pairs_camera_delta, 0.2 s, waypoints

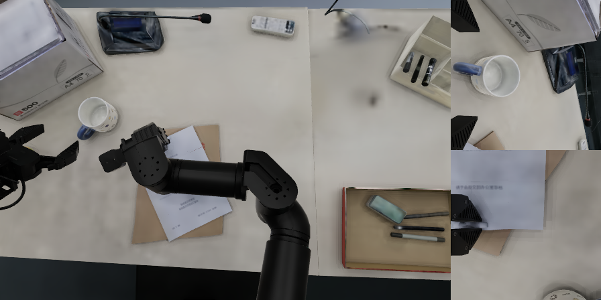R -200 -26 968, -1 0 100, -44 -90 -1, 9. L -446 -47 868, 33 -53 78, 91 40 -11, 108. Camera 977, -6 -15 -99

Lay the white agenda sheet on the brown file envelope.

R: position x=+33 y=-9 z=+6 rotation rx=+0.5 ry=+2.2 rz=+15.4 grip=-9 | L: position x=+0 y=+0 z=+0
